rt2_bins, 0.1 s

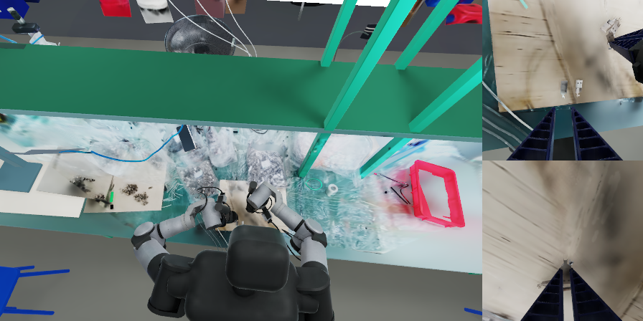R 391 -43 21, 1 -1 -100, -64 77 -1, 11. L 295 74 90, 18 -28 -94, 13 -94 31, 22. Camera 7 21 1367, 45 2 -89, 9 -100 2

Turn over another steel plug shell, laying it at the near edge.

0 128 128 132 129 128 127 255 128 128 128 128 128 128 181
